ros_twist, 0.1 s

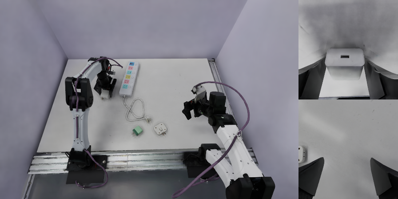R 249 -249 135, 71 40 -58, 49 -87 0, 87. L 427 257 14, -2 0 -100, -22 -98 1, 71. Camera -122 -1 857, 51 -3 -86, -4 -100 2

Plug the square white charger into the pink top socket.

right_twist: {linear: {x: 0.000, y: 0.000, z: 0.000}, angular: {x: 0.00, y: 0.00, z: 0.00}}
right_gripper: {position: 0.087}
left_twist: {linear: {x: 0.000, y: 0.000, z: 0.000}, angular: {x: 0.00, y: -0.06, z: -0.02}}
left_gripper: {position: 0.029}
